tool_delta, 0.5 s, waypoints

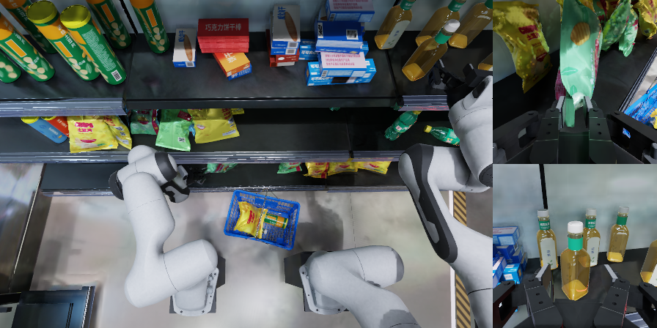R 513 550 471, 17 26 95, 98 0 -18, 62. L -233 1436 515, 69 54 48, 62 -11 -77, 21. Camera 1150, 0 93 36, 100 0 0

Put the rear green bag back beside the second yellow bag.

R500500500500500500499 L498508490500493502490
